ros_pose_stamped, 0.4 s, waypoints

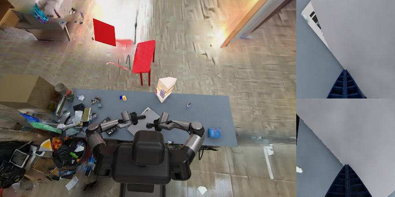R 280 -89 59, -5 20 -98, 98 21 -1, 0. L 367 105 54, 28 -24 -93, -95 -22 -23, 0. Camera 42 -33 1395, 38 2 -92, 5 -100 0
right_pose: {position: {x: 0.2804, y: -0.0891, z: 0.0593}, orientation: {x: -0.625, y: -0.774, z: -0.063, w: 0.084}}
right_gripper: {position: 0.0000}
left_pose: {position: {x: 0.3671, y: 0.1047, z: 0.0535}, orientation: {x: 0.757, y: -0.626, z: 0.186, w: 0.002}}
left_gripper: {position: 0.0000}

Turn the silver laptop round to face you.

right_pose: {position: {x: 0.3648, y: -0.1383, z: 0.0557}, orientation: {x: -0.450, y: -0.887, z: -0.046, w: 0.093}}
left_pose: {position: {x: 0.2802, y: 0.1571, z: 0.0491}, orientation: {x: 0.883, y: -0.448, z: 0.137, w: 0.022}}
